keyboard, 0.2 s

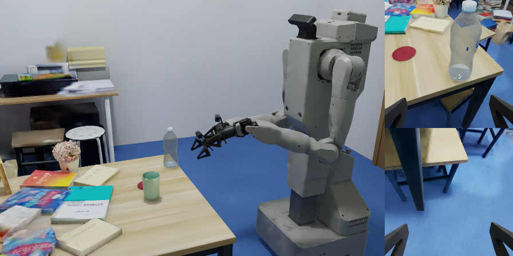R 20 928 2108, -75 64 -19, -38 -18 91, 89. L 71 719 1798, -94 34 -1, -1 -1 100, 89. Base. Camera 882, 0 34 94, 100 0 0

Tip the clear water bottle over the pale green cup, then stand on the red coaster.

L> x1 B 7 -7 0.0
